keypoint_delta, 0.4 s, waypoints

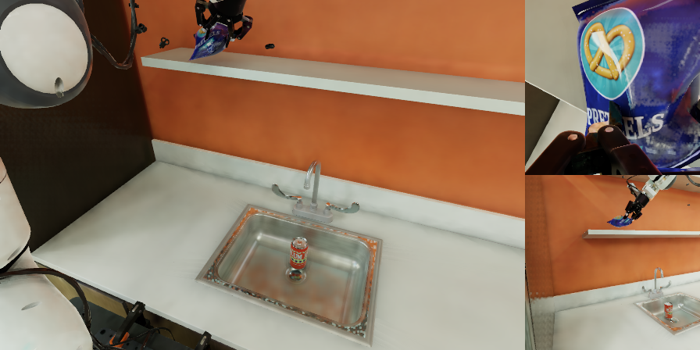R -120 156 864, -35 75 56, 93 33 13, 51. Camera 731, 0 56 83, 100 0 0

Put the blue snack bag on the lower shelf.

R517503542538515505466489495
